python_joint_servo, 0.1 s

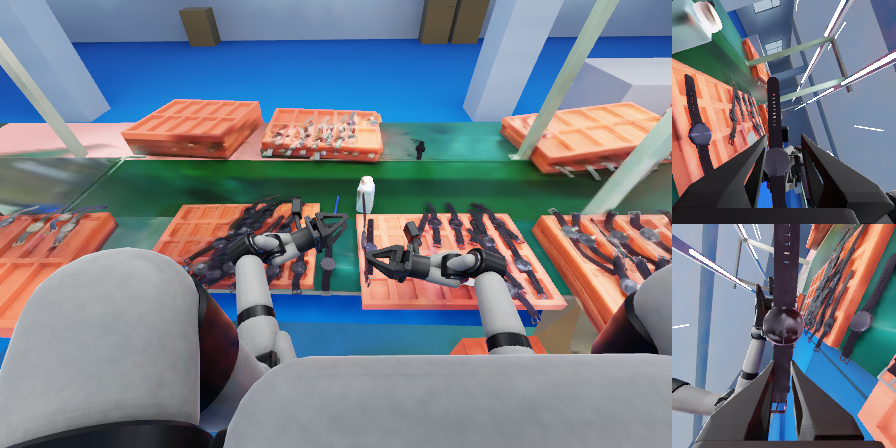R joints 12 6 6 -104 26 73 -69, 460 -17 160, 22 97 4, 28 -2 -96, 19. L joints 5 -6 17 -96 25 72 -66, 545 45 198, 43 -89 13, -29 0 96, 42. Torso joints 703. Base. Camera 64 58 683, 70 1 -72, 0 -100 -2
right.servo_j([0.217, 0.113, 0.111, -1.812, 0.458, 1.276, -1.209])
right.gripper.move(0.019)
left.servo_j([0.095, -0.102, 0.299, -1.669, 0.440, 1.262, -1.144])
left.gripper.move(0.042)
torso.move(0.703)
base.move(0.000, 0.000, 0.000)

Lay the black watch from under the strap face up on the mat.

right.servo_j([0.217, 0.114, 0.109, -1.812, 0.459, 1.271, -1.212])
right.gripper.move(0.006)
left.servo_j([0.094, -0.084, 0.284, -1.666, 0.497, 1.249, -1.122])
left.gripper.move(0.043)
